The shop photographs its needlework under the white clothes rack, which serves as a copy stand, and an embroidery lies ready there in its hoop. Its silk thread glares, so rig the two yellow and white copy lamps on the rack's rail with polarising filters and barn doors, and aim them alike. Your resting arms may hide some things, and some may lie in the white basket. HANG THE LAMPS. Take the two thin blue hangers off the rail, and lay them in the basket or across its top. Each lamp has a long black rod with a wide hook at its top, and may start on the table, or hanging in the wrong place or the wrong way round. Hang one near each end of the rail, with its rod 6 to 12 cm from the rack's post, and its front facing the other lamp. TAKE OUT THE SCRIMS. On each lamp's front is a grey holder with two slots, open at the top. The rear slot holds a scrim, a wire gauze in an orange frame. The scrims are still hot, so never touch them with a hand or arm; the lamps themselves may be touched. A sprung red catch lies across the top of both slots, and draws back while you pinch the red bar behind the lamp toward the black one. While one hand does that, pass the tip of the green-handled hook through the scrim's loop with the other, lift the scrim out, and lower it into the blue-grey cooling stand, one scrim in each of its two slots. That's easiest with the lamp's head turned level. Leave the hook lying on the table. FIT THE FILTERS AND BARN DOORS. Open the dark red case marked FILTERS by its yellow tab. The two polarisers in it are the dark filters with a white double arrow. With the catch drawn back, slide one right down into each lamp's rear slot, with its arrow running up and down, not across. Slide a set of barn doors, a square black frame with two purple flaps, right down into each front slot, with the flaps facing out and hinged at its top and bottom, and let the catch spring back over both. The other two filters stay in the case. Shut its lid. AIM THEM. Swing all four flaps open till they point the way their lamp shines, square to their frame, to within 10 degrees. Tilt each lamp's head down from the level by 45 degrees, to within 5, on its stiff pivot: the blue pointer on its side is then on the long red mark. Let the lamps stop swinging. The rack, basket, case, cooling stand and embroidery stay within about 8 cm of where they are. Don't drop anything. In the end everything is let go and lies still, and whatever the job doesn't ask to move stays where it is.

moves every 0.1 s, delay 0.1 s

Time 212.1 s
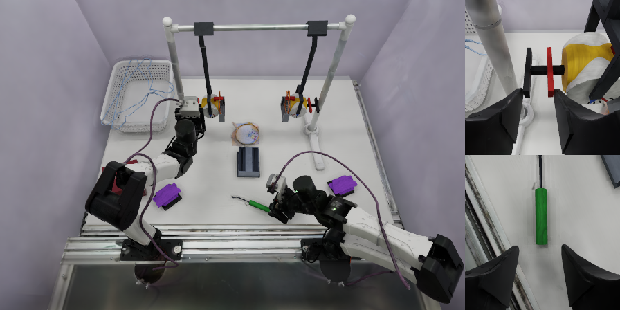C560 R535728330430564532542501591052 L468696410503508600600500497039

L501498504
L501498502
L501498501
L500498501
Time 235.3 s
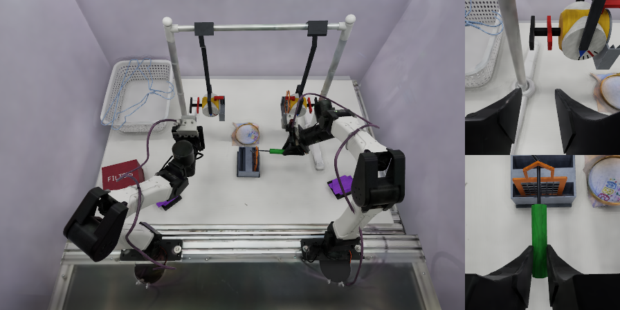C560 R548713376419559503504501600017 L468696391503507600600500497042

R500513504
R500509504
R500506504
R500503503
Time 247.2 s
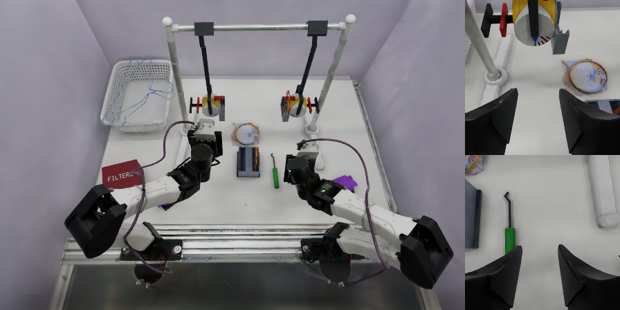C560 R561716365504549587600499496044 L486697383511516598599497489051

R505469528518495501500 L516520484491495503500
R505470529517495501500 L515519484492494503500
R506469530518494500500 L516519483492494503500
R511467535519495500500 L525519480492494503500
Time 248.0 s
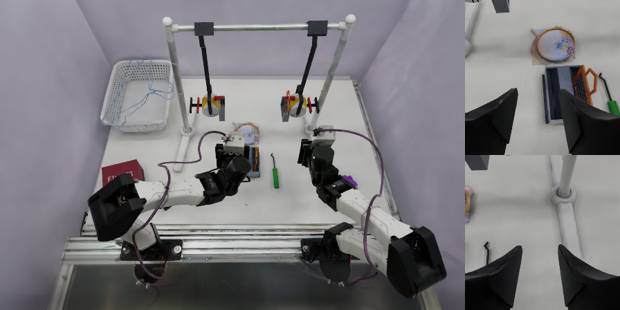C560 R571706379504529595600496497044 L505704372511528595599497489051

R509466528519496501500 L515517483496495503500
R503464530519495501500 L514518483495494504500
R499461532519494501500 L513519483495493504500
R502457539520495501500 L520519481495492504500
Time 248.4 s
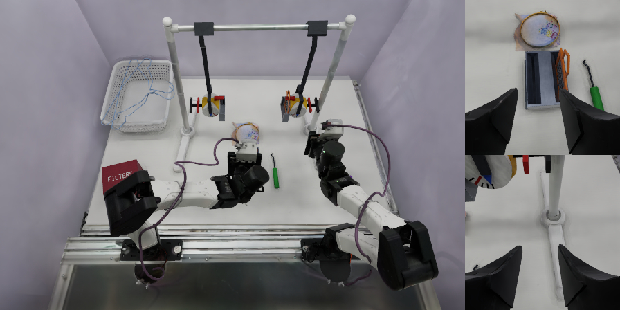C560 R577703386504521598600496496044 L515708366511533594599495489051

R502457533518496501500 L513517484496494504500
R495455531518496502500 L511519483495494505500
R489460526516495502500 L510519485494494505500
R487469526513496503500 L519518484493493504500
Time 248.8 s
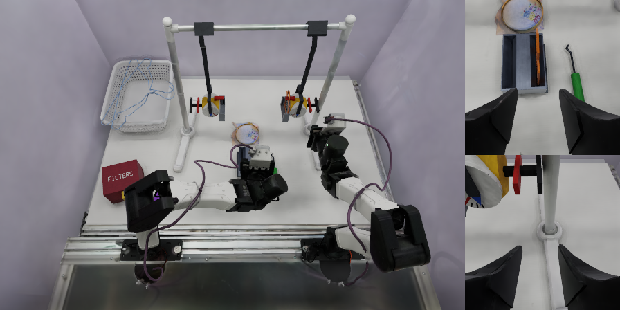C560 R580701393505516599600496496044 L525712360511538592599493490051

R489474522511497502500 L513517486495494505500
R491472517511497502500 L514519482495496506500
R492468513512497502500 L513520482494496507500
R493467512512497503500 L520520482494496507500
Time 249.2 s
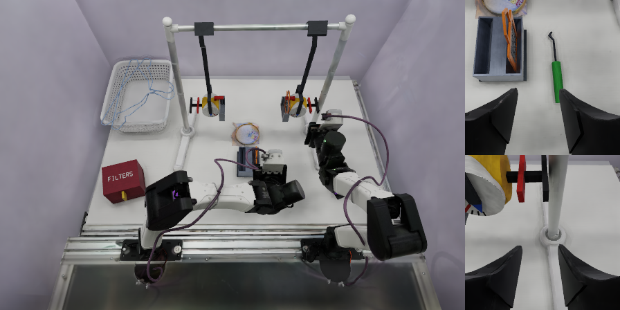C560 R579703396504517598600496496044 L536715355511543590599492492051

R493468511512498502500 L511517487495496507500
R493468511512498502500 L506521489495496508500
R494471510511498502500 L502523490495497508500
R495479507508498502500 L506522491495498507500
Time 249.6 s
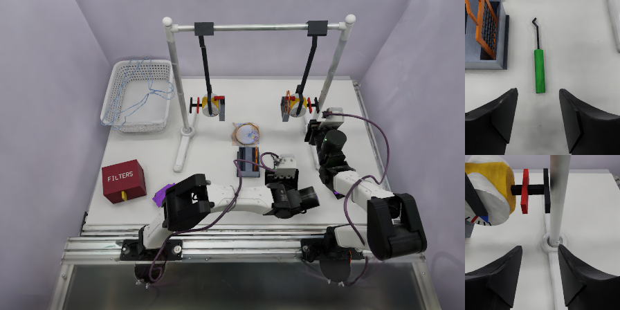C560 R578697398503511599600498497044 L544719352509547588599491495051

R496489503505498501500 L505522492496498507500
R498496501 L501519492496499508500
L496515497498499507500
R500502499 L490513501499498507500
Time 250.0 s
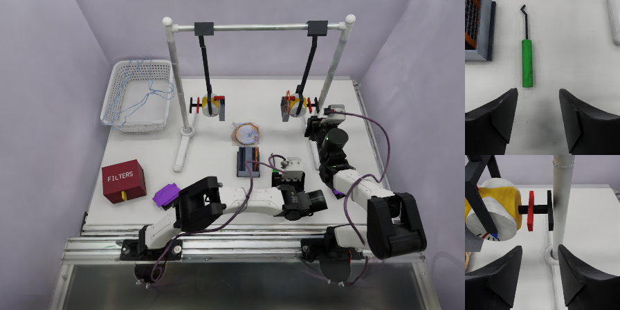C560 R577694399501506600600499499044 L549723350508550586600492495051

R500504499 L486513505500498507500
R500504499 L486514506501498507500
R500504499 L486516507501498507500
R500503499 L485517509501498507500
R500504499 L484518509501498508500
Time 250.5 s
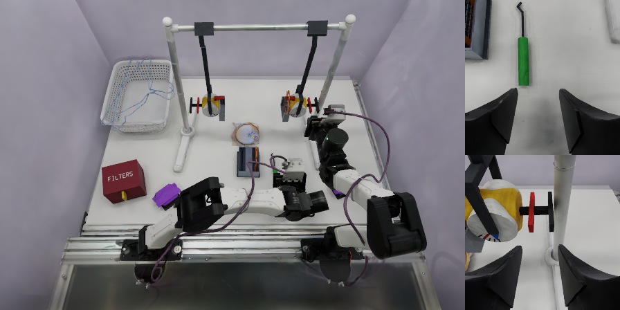C560 R577694399501505600600499499044 L550723350509550586599490495051

R500504499 L483517508501498509500
R501504499 L484515507501499509500
R501503499 L484514505501499509500
R501503499 L484514505501499509500
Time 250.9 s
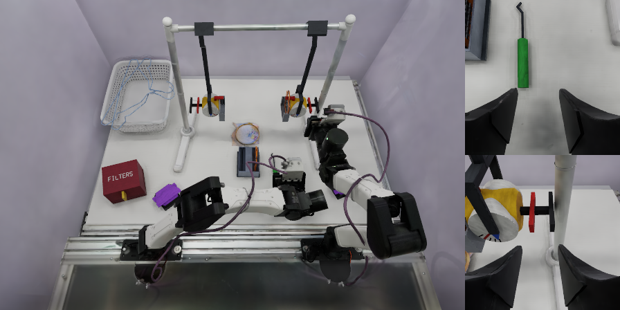C560 R577694399501505600600499499044 L550724351509550586599490495051

R501503499 L483513505501499509500
R501503499 L485511505501499508500
R501503499 L488507504501499506500
R501503499 L493502503501499504500
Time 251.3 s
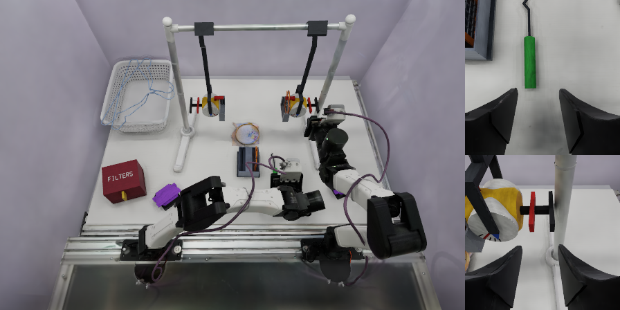C560 R577694399501506600600499499044 L546728352506551586600496496051

R501502499 L496499501502499502500
L497498500
L498498500
L499498500
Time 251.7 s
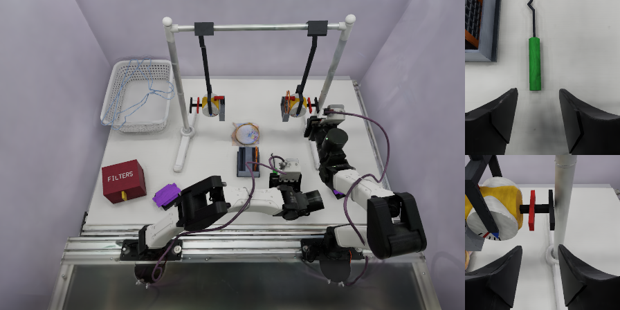C560 R577694399501506600600499499044 L545728353504549587600498496051

hold
hold
hold
L502499499
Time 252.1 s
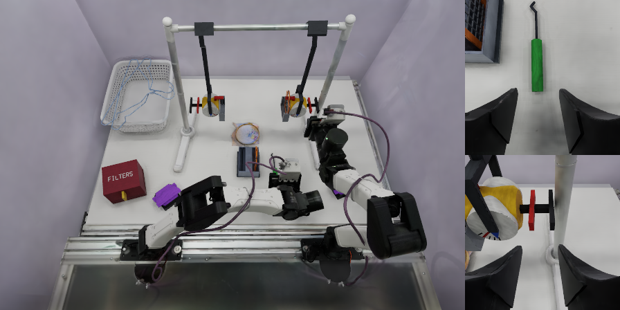C560 R577695399501507600600499499044 L545728353504549587600498497051

L502500499
L502499499
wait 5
R501499504
R502499507
R502499509
R502499511
R501495513
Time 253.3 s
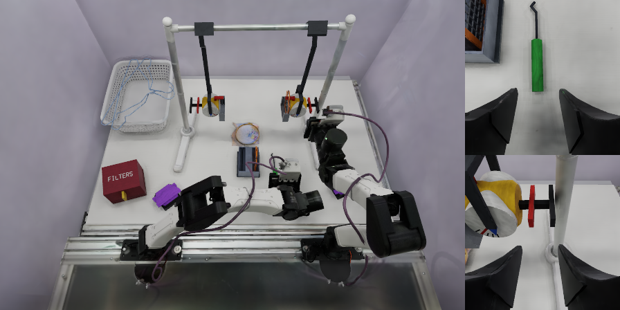C560 R577697399501509600600498499044 L545728353504549587600498497051

R502490515503500500500
R501485515505500500500
R500481513506500501500
R499479511506499501500
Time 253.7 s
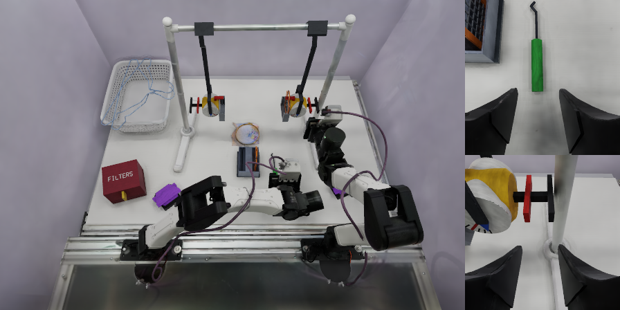C560 R578700401502512599600497499044 L545728353504549587600498497051

R499479510506499501500
R499479510506499501500
R499480510506500501500
R500483508505500501500
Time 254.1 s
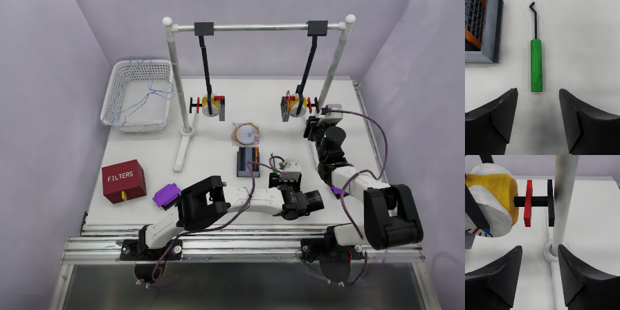C560 R577697402501509600600497499044 L545728353504549587600498497051

R500491505503500501500
R500497502
hold
hold
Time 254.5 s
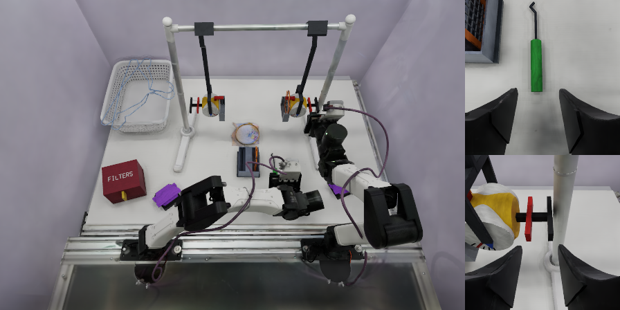C560 R577695403501507600600498499044 L545728353504549587600498497051

R499500505
R500500508
R500500510
R500501510
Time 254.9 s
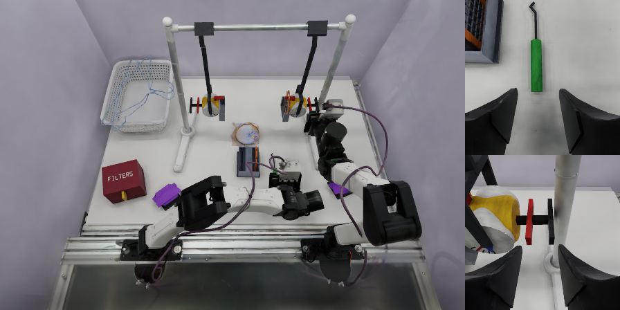C560 R577695405501507600600498499044 L545728353504549587600498497051

R500500509
R500499509
R500499509
R500498506
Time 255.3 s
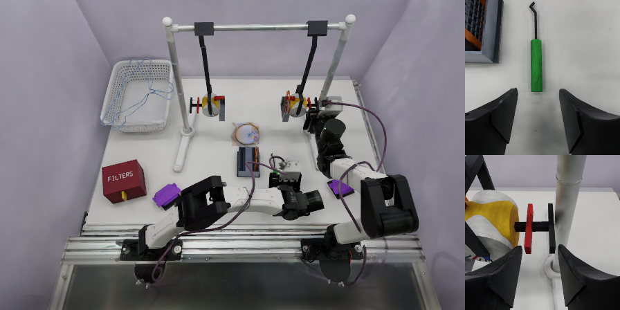C560 R577695408501507600600498499044 L545728353504549587600498497051

R500499504
hold
hold
hold
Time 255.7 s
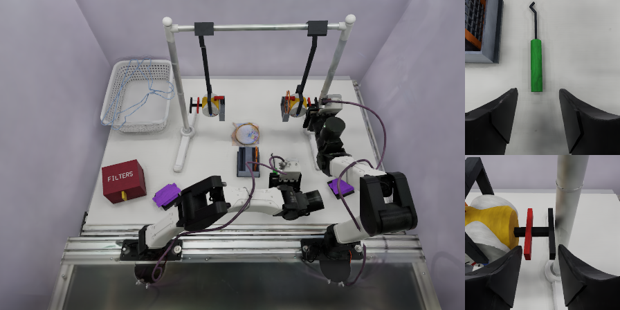C560 R577695409501507600600498499044 L545728353504549587600498497051

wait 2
R500500500501500500460
R500500500500500500460
R500500500500500500469
R500501499500500500485
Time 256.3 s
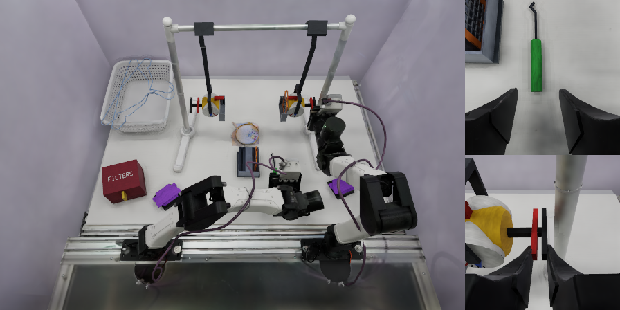C560 R578695410501506600600498499017 L545728353504549587600498497051

R500501499500500500484
R500501499500500500484
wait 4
L499506504
L498512508499499500500
L498518512
L497523515
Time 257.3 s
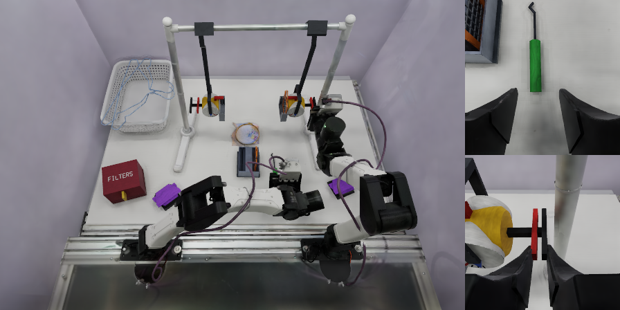C560 R578695410501506600600498499017 L546728353504549587600497497051

L495525517499499501500
L494524515
L496519510
L497516507
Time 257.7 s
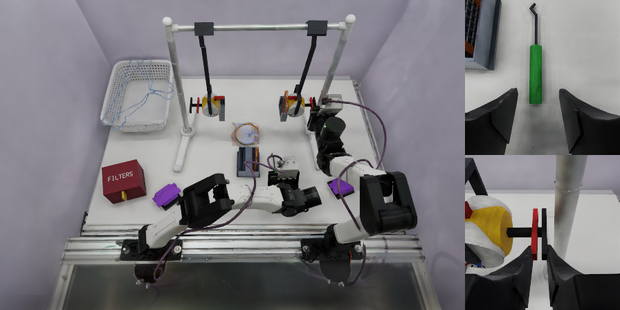C560 R578695410501506600600498499017 L545733358502548588600496499051

L498515506
L496517507
L495518508498501503500
L494520508498500503500
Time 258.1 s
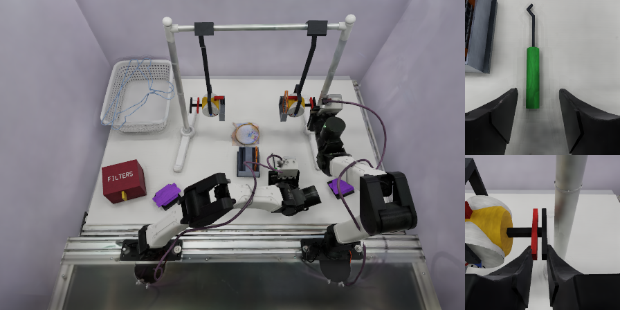C560 R578695410501506600600498499017 L546734359503548588600496499051

L495517507498501502500
L496514505
L496510503
L496508502
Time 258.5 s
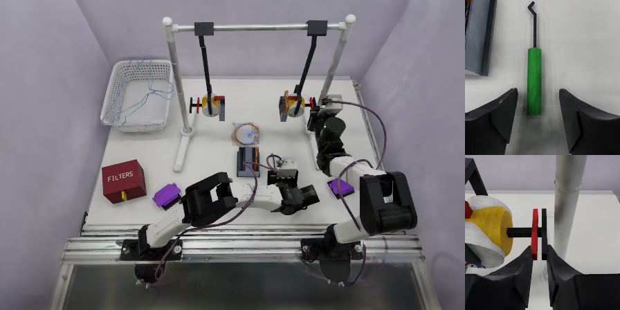C560 R578695409501506600600498499017 L546736360503548588600496499051

L496508502
L495508502
L496507502
L498503502
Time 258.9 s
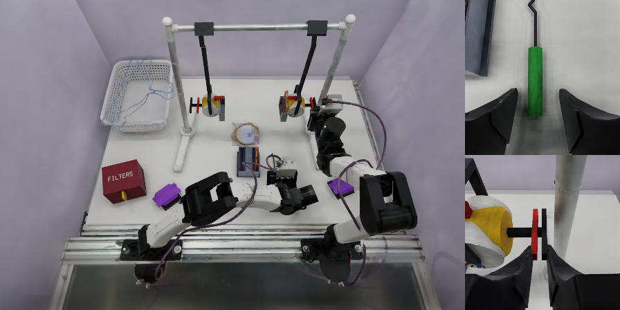C560 R578695409501506600600498499017 L544739361503549587600498498051

L500500501
hold
hold
hold
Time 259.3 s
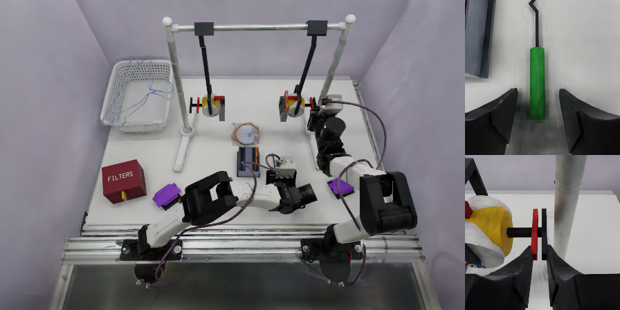C560 R578695409501506600600498499017 L544739361503549587600498498051

hold
L500499499500499500460
L500499499500499500460
L500499499500499500460
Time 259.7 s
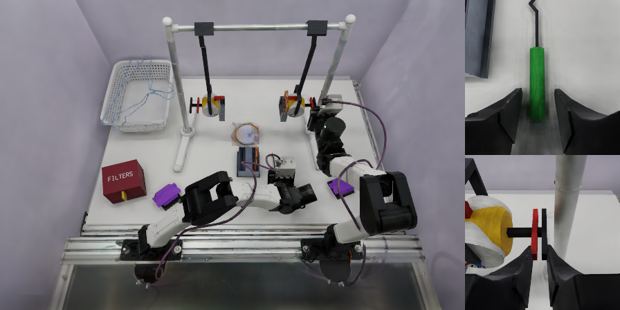C560 R578695409501506600600498499017 L544739361503549587600498498017

L500499499500499500483
L500499499500499500484
L500499499500500500484
hold
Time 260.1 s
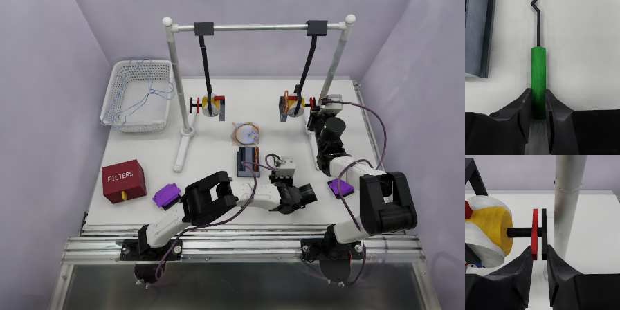C560 R578695409501506600600498499017 L544739361503549587600497498016

hold
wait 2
L501482500501500500490
L502465500501500499490
L499449498501502499490
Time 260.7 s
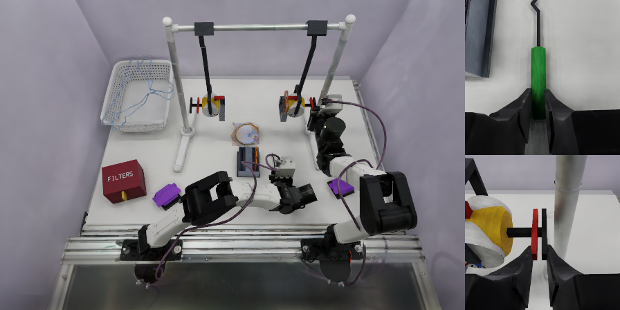C560 R578695409501506600600498499017 L544738361501550586600500498016

L496435497501505498490
L491423496502512497490
L489416495502520495490
L482422500502526497490
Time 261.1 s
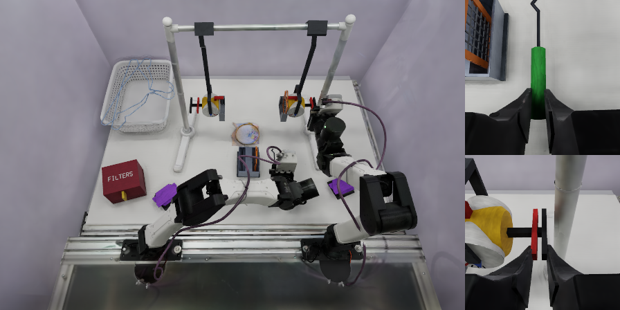C560 R578695409501506600600498499017 L541722359507551586600500492016

L482429508502529498490
L482435521503530499490
L481439528504531499490
L480442530505533499490
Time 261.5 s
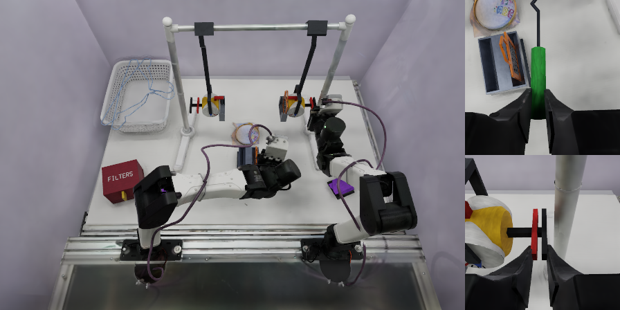C560 R578695409501506600600498499017 L531703363526552581595500469016

L481443529507534499490
L483446527508536498490
L486450525509537497490
L489456525510538495490
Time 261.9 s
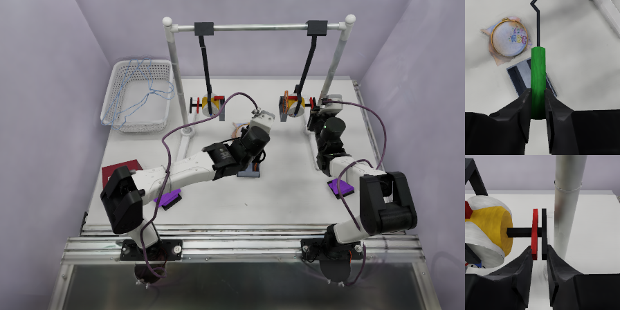C560 R578695409501506600600498499017 L521690373545553572585501447016

L492459526512538493490
L497472529511537492490
L500481530511536491490
L506485526510532491490
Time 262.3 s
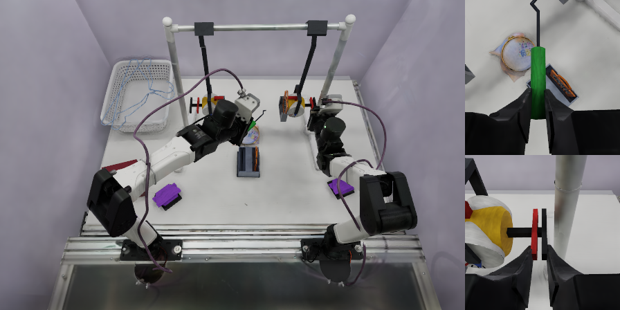C560 R578695409501506600600498499017 L512686384562551559569500428016

L516486526511527490490
L523485525511523491490
L525478525512519490490
L522472525513516489490
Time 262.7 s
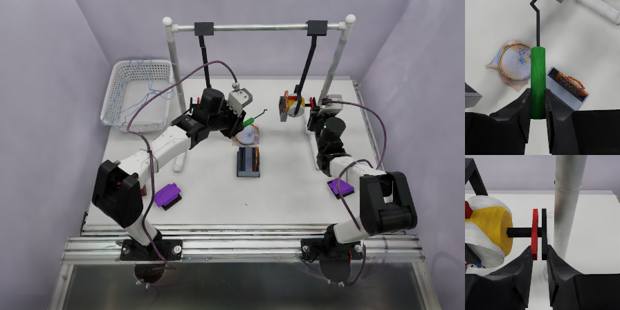C560 R578695409501506600600498499017 L513690390573550546555496417016

L520472521512512490490
L520476516511509492490
L520479513510507493490
L520481512510506494490
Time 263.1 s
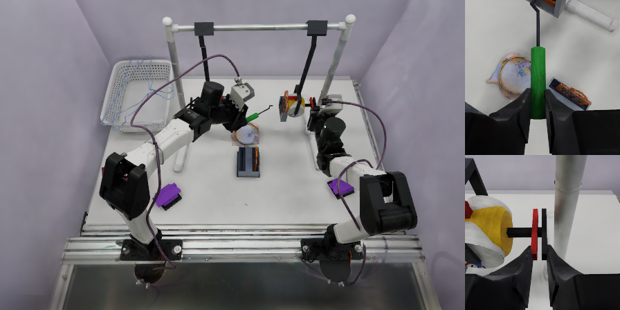C560 R578695409501506600600498499017 L516689394577547543551495414017

L520481511510506494490
L521481511510506494490
L519481511510505494490
L517480509510505494490
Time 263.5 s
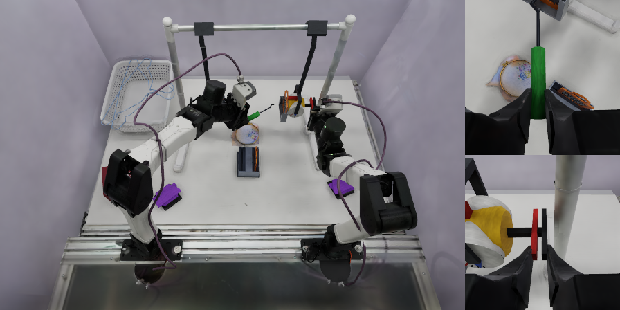C560 R578695409501506600600498499017 L517690395577548542551495414017

L515480508510505494490
L513479508510504494490
L513479508510504494490
L513478508510504494490
